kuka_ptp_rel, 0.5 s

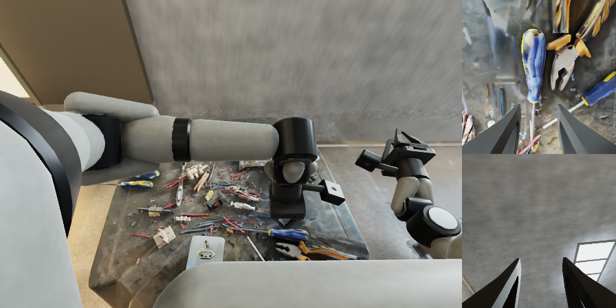R joints 35 46 19 -133 -49 16 8, 498 -367 170, 98 -17 10, -10 0 99, 38. L joints -56 19 -79 -118 25 79 -34, 318 -62 86, -12 -11 -99, -99 10 11, 33. Torso joints 520. Base. Camera 63 61 567, 69 0 -72, -1 -100 -1

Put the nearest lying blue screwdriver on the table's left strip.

R: GRIP(38.4)
L: PTP_REL {A1 1.68, A2 -1.20, A3 -4.89, A4 7.03, A5 -0.07, A6 -6.89, A7 3.54}
L: GRIP(33.7)
